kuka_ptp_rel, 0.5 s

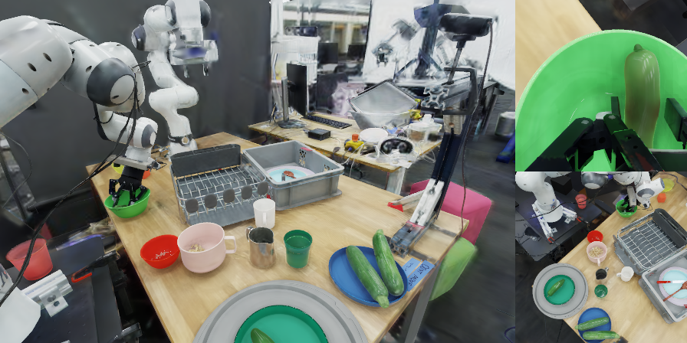R joints 21 61 37 -91 -19 106 4, 265 440 39, -55 -30 -78, -76 57 31, 46. Camera 241 -523 534, 50 75 -43, 82 -58 -5

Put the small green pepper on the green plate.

PTP_REL {A1 0.09, A2 -0.01, A3 -0.07, A4 0.08, A5 0.08, A6 -0.02, A7 -0.08}
GRIP(45.9)
